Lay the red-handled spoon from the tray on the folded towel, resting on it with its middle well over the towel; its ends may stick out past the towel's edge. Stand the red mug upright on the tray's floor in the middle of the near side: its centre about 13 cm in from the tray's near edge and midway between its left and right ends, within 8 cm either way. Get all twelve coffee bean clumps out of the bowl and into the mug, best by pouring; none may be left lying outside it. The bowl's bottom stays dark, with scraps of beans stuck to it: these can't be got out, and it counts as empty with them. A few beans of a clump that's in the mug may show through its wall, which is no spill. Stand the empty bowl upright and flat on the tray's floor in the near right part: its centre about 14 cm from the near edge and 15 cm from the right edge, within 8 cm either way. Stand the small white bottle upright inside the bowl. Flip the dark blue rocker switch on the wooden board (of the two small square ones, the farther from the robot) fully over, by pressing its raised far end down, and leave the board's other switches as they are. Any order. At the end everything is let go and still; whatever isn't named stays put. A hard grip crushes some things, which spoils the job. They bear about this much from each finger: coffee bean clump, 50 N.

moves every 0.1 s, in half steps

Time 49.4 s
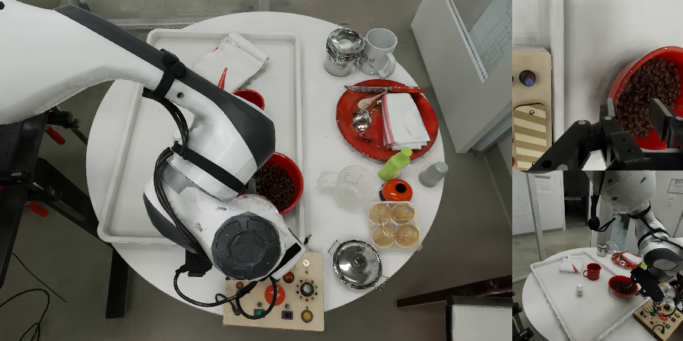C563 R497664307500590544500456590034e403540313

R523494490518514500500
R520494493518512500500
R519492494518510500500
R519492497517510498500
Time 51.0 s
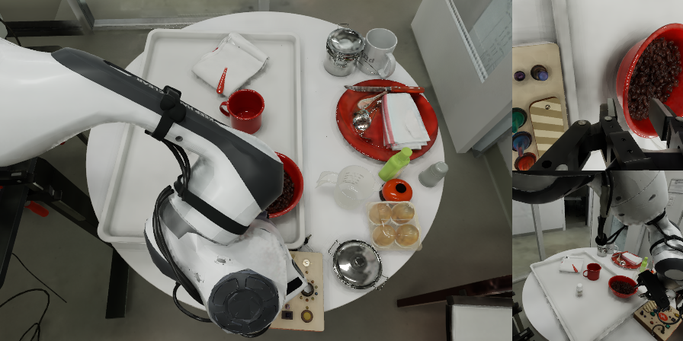C563 R501664302505585553510447584034e403547309

hold
hold
hold
hold
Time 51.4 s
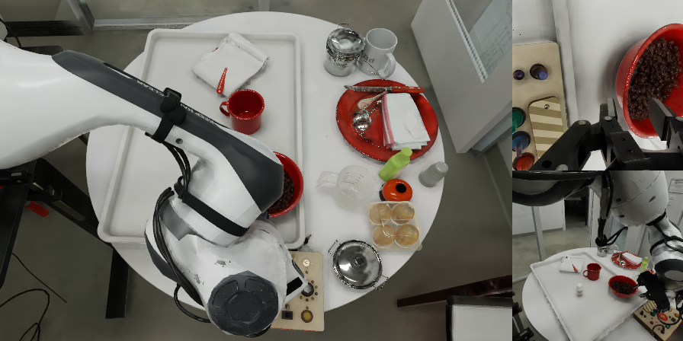C563 R501665302505584553509446584034e403548309

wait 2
R502520511
R504536523
R507548529
R508552527
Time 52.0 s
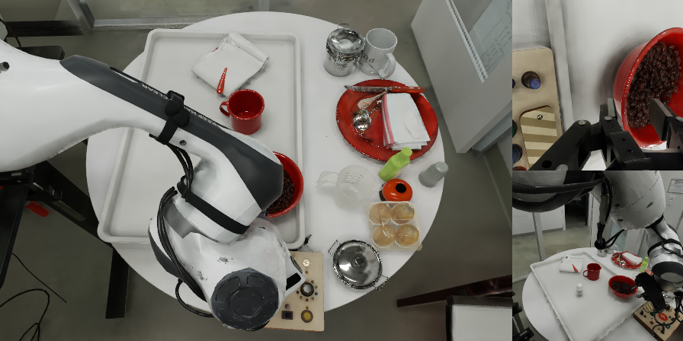C563 R500668305504584555509445583034e403550309

R513548521
R516540515495502497500
R516532509495504497500
R515526508495504497500
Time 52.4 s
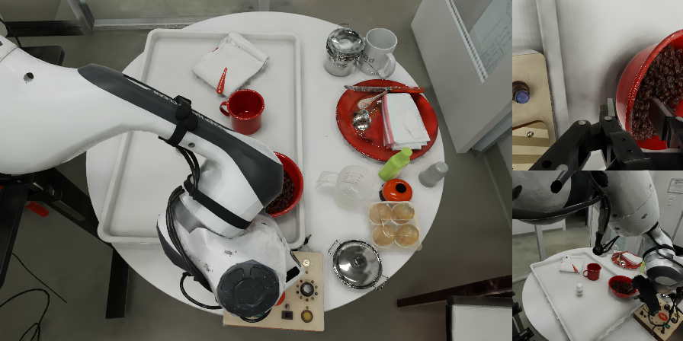C563 R500673308504583555509445583034e404553310

R515522505495502497500
R512522505495502497500
R514522506495502497500
R512524505495502497500
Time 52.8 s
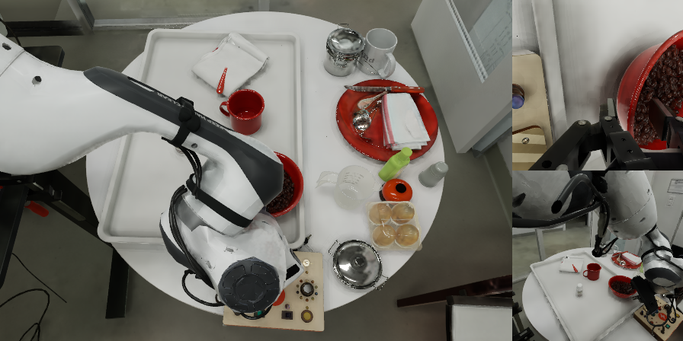C563 R500675310504583555509445583034e405554310

R513520502495502497500
R511516501495502497500
R511510498495502497500
R511508498495502497500
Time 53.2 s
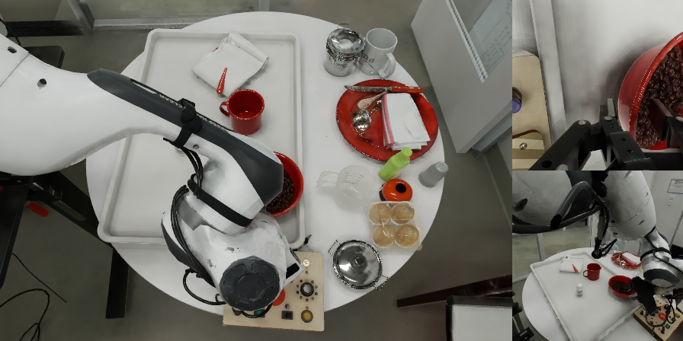C563 R501676310504583555509445583034e405555311

R511508498495502497500
R511508498495502497500
R508508500496502498500
R506506500
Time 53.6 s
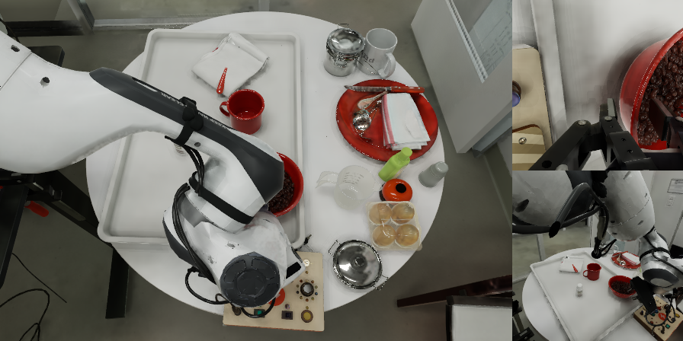C563 R502677310505584554508446584034e405556311

R501504499
R500502497
R499500496
R499500496
R499500496
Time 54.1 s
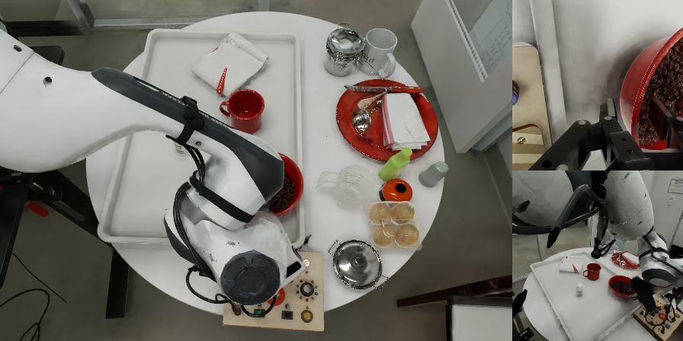C563 R502677310506584553509446584034e405556311

hold
hold
hold
hold
hold
